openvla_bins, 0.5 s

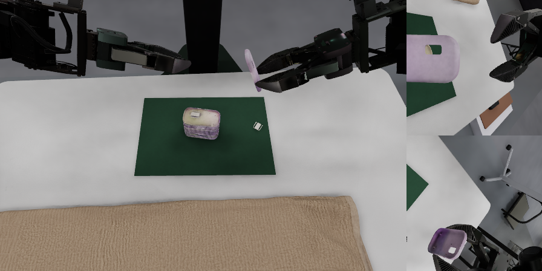R -38 -150 489, 89 2 45, 39 47 -79, 61. L 116 -119 502, -89 24 38, 12 -70 71, 47. Camera 559, -1 -47 -88

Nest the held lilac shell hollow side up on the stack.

134 113 128 152 178 131 166 92 108 126 125 88 151 97
